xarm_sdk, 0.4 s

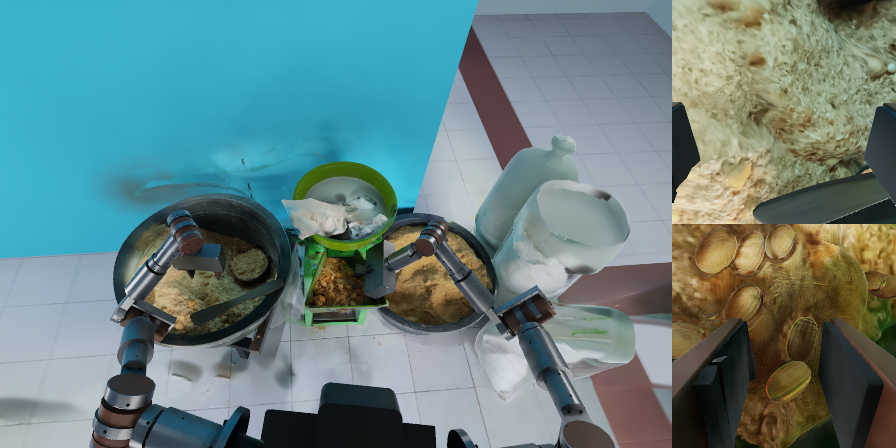R 484 -10 626, 2 55 -84, 100 1 3, 29. L 461 452 622, 0 1 -100, 2 -100 -1, 72. Camera -90 40 1741, 57 3 -82, 9 -100 3
right.set_servo_cartesian([483.8, -10.3, 625.9, 177.6, -33.2, 92.1])
right.set_gripper_position(337)
left.set_servo_cartesian([461.0, 452.1, 622.2, -179.7, 0.1, 1.0])
left.set_gripper_position(850)

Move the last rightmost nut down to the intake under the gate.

right.set_servo_cartesian([486.6, -11.4, 625.6, 179.8, -32.6, 74.9])
right.set_gripper_position(316)
